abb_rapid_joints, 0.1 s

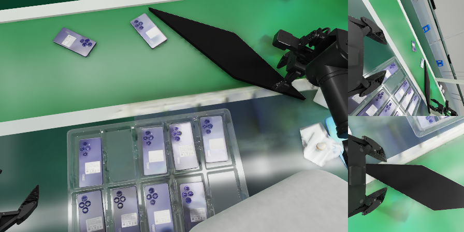R joints -43 -27 21 -49 38 22 79, 540 -372 18, 8 21 -97, 88 -47 -3, 92. L joints 38 13 57 -139 0 32 -71, 282 449 224, 72 -28 -63, -50 -84 -21, 92. Camera 169 72 878, 31 -5 -95, -15 -99 0
T_ROB_R: MoveAbsJ [-43.2,-26.9,20.9,-49.1,37.7,22.4,79.0], vmax, fine, tool0;
T_ROB_R: g_MoveTo 92.4;
T_ROB_L: MoveAbsJ [38.5,13.3,57.1,-138.5,-0.2,32.4,-70.9], vmax, fine, tool0;
T_ROB_L: g_MoveTo 92.4;

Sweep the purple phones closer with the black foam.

T_ROB_R: MoveAbsJ [-45.1,-25.4,21.5,-44.3,37.5,20.5,77.0], vmax, fine, tool0;
T_ROB_L: MoveAbsJ [40.3,16.3,54.1,-137.6,-4.0,25.6,-69.5], vmax, fine, tool0;
